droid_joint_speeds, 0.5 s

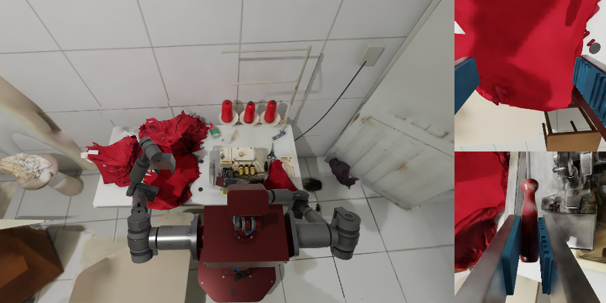R joints 141 -104 11 95 21 -81 -83, 342 86 135, 45 50 -74, 9 -85 -52, 13. L joints -130 -71 116 -117 -51 137 -50, 370 372 192, 1 -4 -100, -4 -100 4, 74. Camera -148 48 1330, 49 0 -87, -1 -100 -1

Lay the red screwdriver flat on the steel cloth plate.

[0.04, 0.02, -0.10, -0.05, 0.01, 0.10, 0.09, 0.62, 0.00, 0.00, 0.00, 0.00, 0.00, 0.00, 0.00, 0.00]
